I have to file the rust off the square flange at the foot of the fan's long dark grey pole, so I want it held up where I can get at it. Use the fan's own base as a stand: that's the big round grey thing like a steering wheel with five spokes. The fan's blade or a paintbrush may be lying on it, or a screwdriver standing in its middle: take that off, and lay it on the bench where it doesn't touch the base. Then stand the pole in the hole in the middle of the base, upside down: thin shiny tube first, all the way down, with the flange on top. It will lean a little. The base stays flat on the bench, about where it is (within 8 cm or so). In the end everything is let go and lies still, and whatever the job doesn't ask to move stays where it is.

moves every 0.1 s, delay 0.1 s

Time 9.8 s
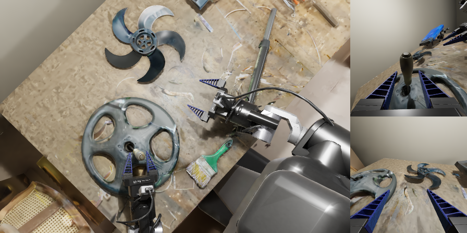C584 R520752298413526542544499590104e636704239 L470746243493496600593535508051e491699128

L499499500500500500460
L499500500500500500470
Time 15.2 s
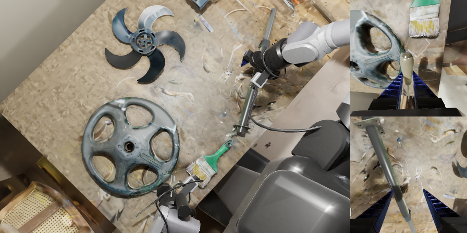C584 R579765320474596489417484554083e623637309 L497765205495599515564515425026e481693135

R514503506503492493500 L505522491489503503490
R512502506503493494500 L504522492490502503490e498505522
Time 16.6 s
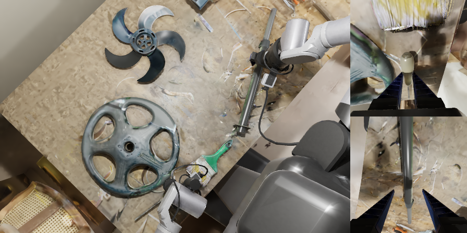C584 R592768325499600494405500530079e621638310 L500787199489599492559500419026e484700150

L501507499e498499505
L500505499e497498506
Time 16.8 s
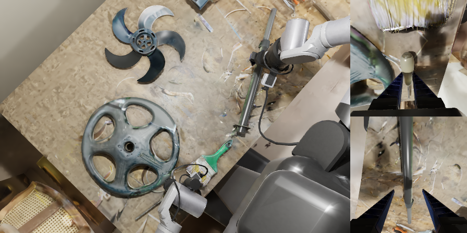C584 R592768325499600494405500530079e621638310 L500788199489599492559500419026e484700150

L498502500
L499501499
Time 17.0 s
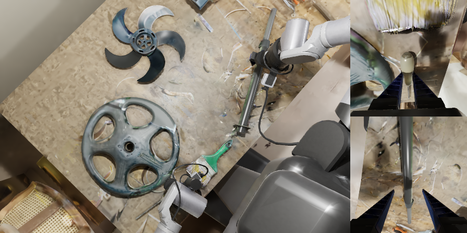C584 R592768325499600494405500530079e621638310 L501789199489599492559500419026e483700151

hold
hold
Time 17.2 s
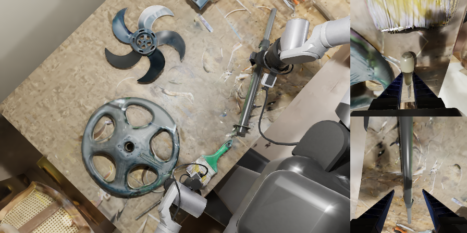C584 R592768325499600494405500530079e621638310 L500789199489599492559500419026e483700151

R500510499 L499501499499500501536
R500520498 L499500500500500501536
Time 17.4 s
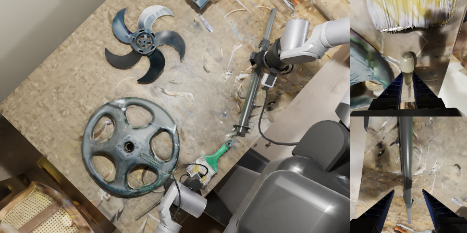C584 R591769325498600495405500530079e621640310 L500789199489599491559500419031e483700151

R502529496 L500500500500500500530
R504534496 L500500500500500500510
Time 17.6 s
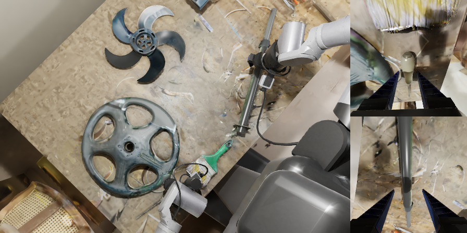C584 R591773325498600495405500530079e620643311 L500789199488599492559500419055e483700152

R504524497
R503520498 L499489500
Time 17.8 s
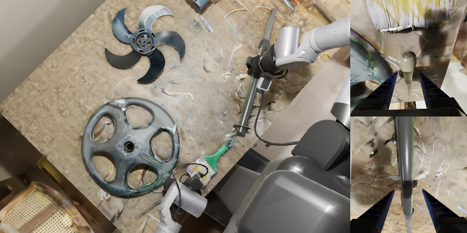C584 R591780324498600494405500530079e618649312 L500789199489599492559500419060e483700151

R502523500 L500477500
R501521498 L499471503506495498500
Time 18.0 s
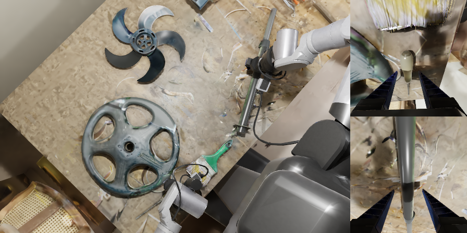C584 R591783324498600494405500530079e617651312 L500786198488599491559500419060e482699151

R503515500 L499471505512491497500
R502508500501500500460 L500477504514489496500e492482468
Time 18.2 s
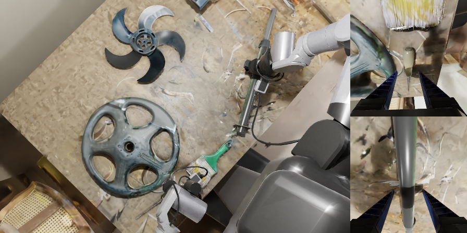C584 R591787324498600494405500530079e616655313 L500780199490599496563503422060e480696148

R502503500500500500460 L502482505515488495500e496483467
R501500499500500500460 L499485504515488496500
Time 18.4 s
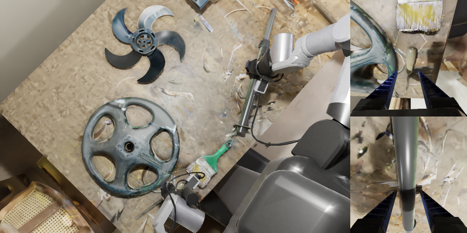C584 R592789323498600495405500530045e616656313 L500775200494599509571510431060e479692139

R501500500500500500460 L500486503515488496500
R500500499500500500464 L501487503514488495500
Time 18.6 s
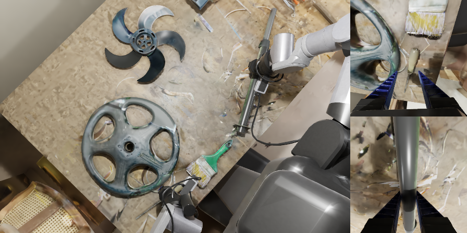C584 R592789324499600495405500530037e616656313 L500772201495598519578516439060e479689132

R500500500500500500464 L500488504514488495500
R500500500500500500464 L498488505515488496500
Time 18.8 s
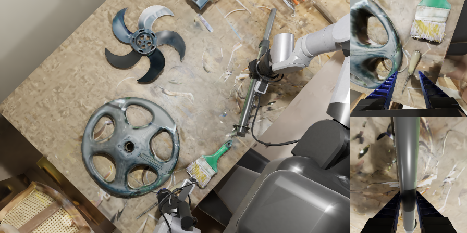C584 R592789324499600495405500530037e616656313 L500771202497596526582518445060e480687127

L498490504514488496500
R500492500 L498491505514488496500
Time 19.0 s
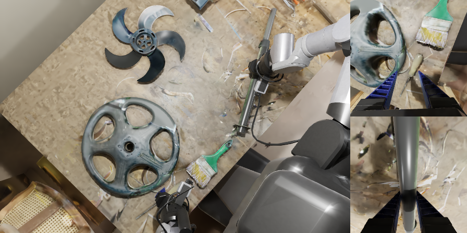C584 R592789324499600495405500530037e616656313 L499768203496592539588521458060e483683119

R500485500 L498492506514488496500
R499475502 L498493506514488495500
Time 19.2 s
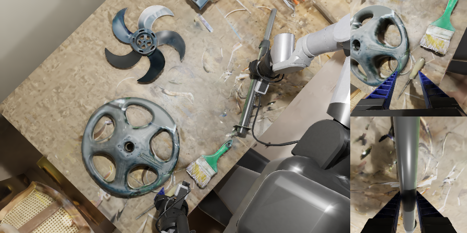C584 R592787323499600494404501530037e617654312 L498766205495589546591523465060e485681115

R498470503 L497494507514488495500
R497474502 L494495507513488496500
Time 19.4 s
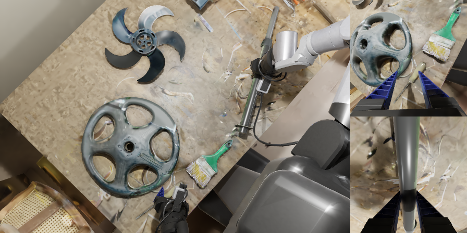C584 R592782323499600495405501530037e618650312 L498765207494583555594522476060e489680110

R498479501 L495496507513488496500
R498488501 L495497508514488496500
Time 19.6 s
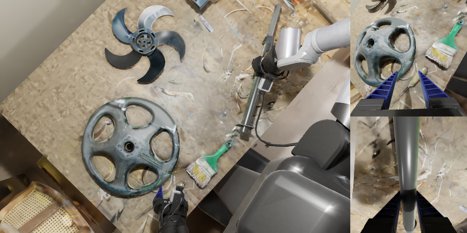C584 R592777323499600495405501530037e619646311 L497763208491577563597522487060e493680107

R498495502 L495498508514488495500
R498498502 L494498508514487495500
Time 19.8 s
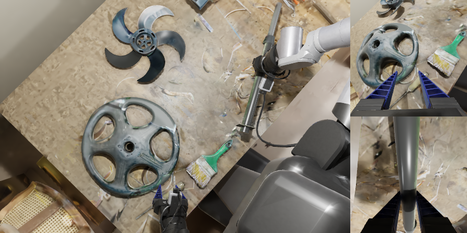C584 R592775323499600494405501530037e620644311 L496762211487569571598518500060e501683103

R498498502 L493498508514487496500e544518491
R499499502 L493499508514487496500
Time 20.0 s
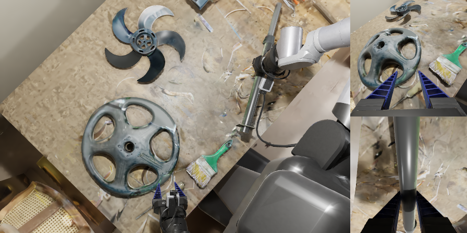C584 R592775323499600494405501530037e620644311 L495761213484563576598516508060e507685102

R499499502 L493500507512488496500
R499499502 L495501503507492497500
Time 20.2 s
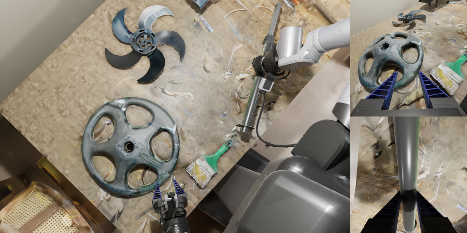C584 R592775323499600495405500530037e620644311 L494761216478554581597510520060e517690101

R500499502 L495500503506494498500
L495499505507494498500
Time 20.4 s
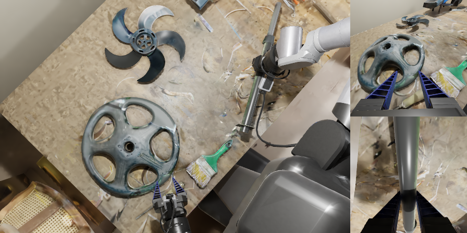C584 R592775323499600495405500530037e620644311 L493761216476552582597508523060e521692101

L496500504507494498500
L496500504506494498500
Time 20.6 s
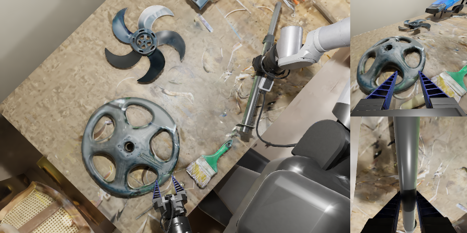C584 R592775323499600495405500530037e620644311 L492761217473548584596506527060e525694102

L496501503506494498500
L495500504507494498500
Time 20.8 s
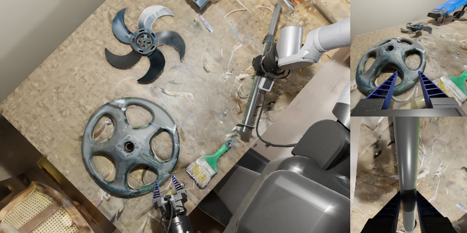C584 R592775323499600495405500530037e620644311 L492760218471544585595503531060e530696104

L496501501504496499500
L498501500
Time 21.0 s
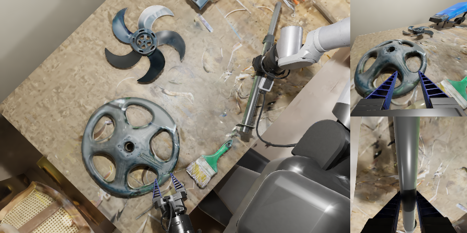C584 R592775323499600495405500530037e620644311 L491760219468540586594500535060e534697105

hold
hold
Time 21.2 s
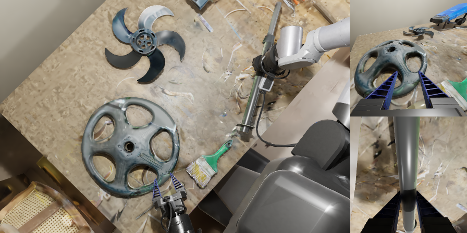C584 R592775323499600495405500530037e620644311 L491761219468540586594500535060e534697105

hold
R492492495498501502490
R484484491496502504490
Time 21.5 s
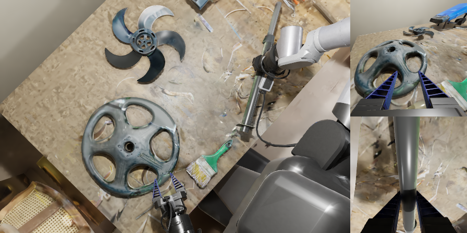C584 R592775323498600494405500530037e620644311 L491761219468540586594500535060e534698105

R472474485494504506490
R465467480493505507490
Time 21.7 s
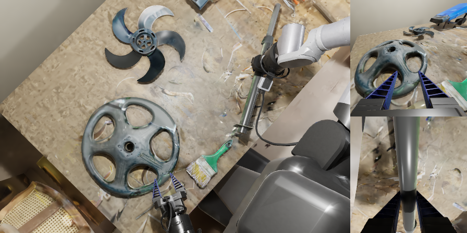C584 R588770321495599491406498533037e621641310 L491761219468540586594500535060e534698105

R460463477492504509490
R460462477491504509490
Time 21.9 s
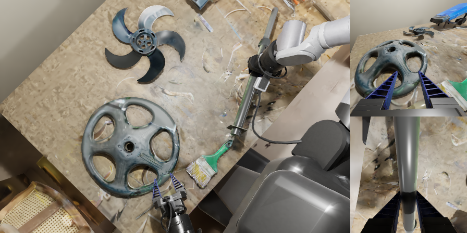C584 R581763317489598486407495537037e622637309 L491761219468540586593500535060e534698105

R461462477491505508490
R460461477492505509490
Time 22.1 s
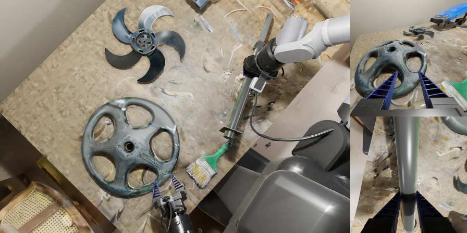C584 R573755312483596480409492541037e623633308 L491761219467540586593500535060e534698105

R459461476492504509490
R460462476491504509490
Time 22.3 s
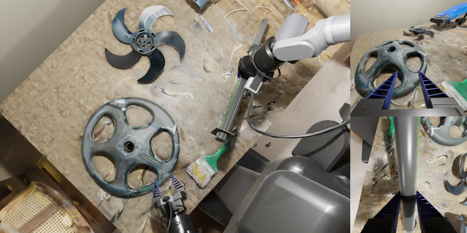C584 R565747307476594475412489545037e623630307 L491761219467540586593500535060e534698105

R459462476491505509490
R459462476491505509490
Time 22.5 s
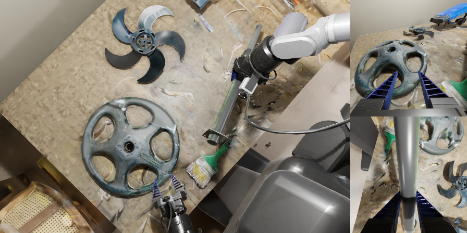C584 R557740303469590470414487550037e624628306 L491761219467540586593500535060e534698105

R458462475491505509490
R459463475491505509490
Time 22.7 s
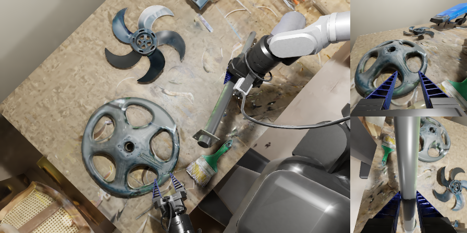C584 R548732298462586465417485554037e624627305 L491761219467540586593500535060e534698105

R459463475491505509490
R458464475491505510490
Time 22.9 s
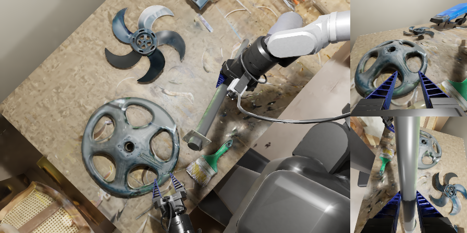C584 R538723292454580461422484560037e623626305 L491761219467540586593500535060e534698105

R456464474491505510490
R457465473490505509490
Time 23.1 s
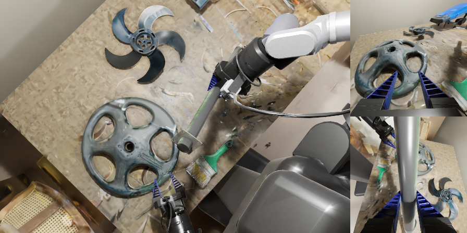C584 R530716287447574458426483565037e623626306 L491761219467540586593500535060e534698105

R456465472490505510490
R455466472490505511490
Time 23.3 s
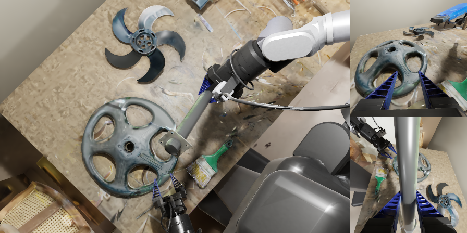C584 R523711284442569456429483568037e622627307 L491761219467540586593500535060e534698105

R462472475491504509490
R469478479493504507490
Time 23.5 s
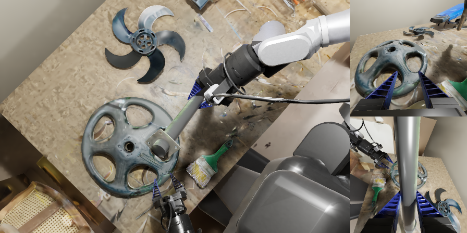C584 R513703278434560454434483573037e619630309 L491761219467540586593500535060e534698105

R471480482494503507490
R479484486496501505490
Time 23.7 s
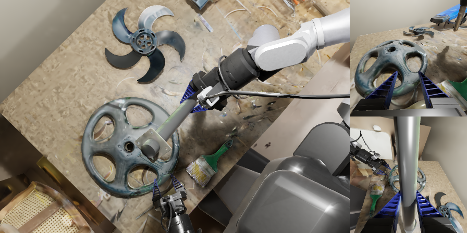C584 R508701275431556454436483575037e618632310 L491761219467540586593500535060e534698105

R479485486495502505490
R474483483494503507490
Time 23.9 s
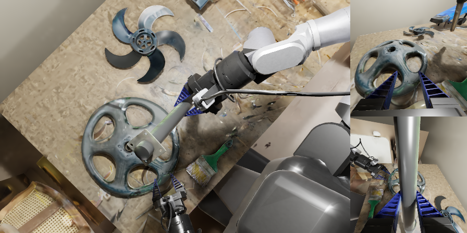C584 R504698273429553453438484576037e616633311 L491761219467540586593500535060e534698105

R470481479493503507490
R480487486495502505490
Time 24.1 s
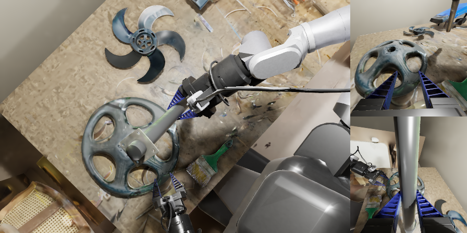C584 R497694269425546453441485580037e612636313 L491761219467540586593500535060e534698105

R479487485495502506490
R474486483494504506490
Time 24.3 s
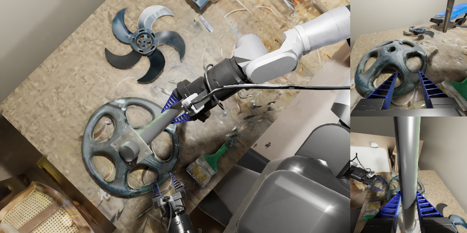C584 R495693268423543453443486581037e610637314 L491761219467540586593500535060e534698105

R470482478493503508490
R480486484496501506490
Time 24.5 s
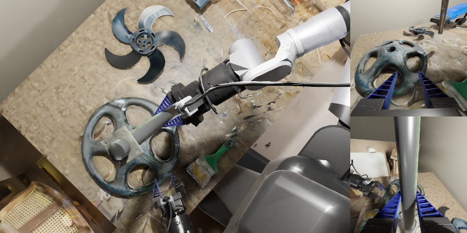C584 R489690265420538454446487583037e606637315 L491761219467540586593500535060e534698105

R479489485496502505490
R472487483494504507490
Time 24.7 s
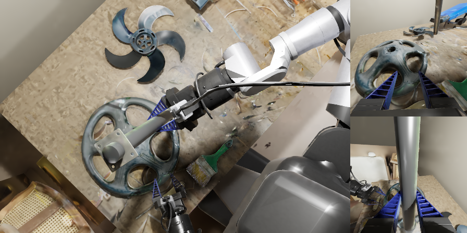C584 R484688261418533454448489585037e598634315 L491761219467540586593500535060e534698105

R468484480494505508490e456483496
R479490488497503505490
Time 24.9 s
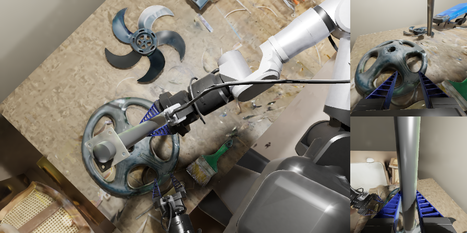C584 R479686258415527455451490587037e593631314 L491761219467540586593500535060e534698105

R479492486495502505490
R471490485494504507490
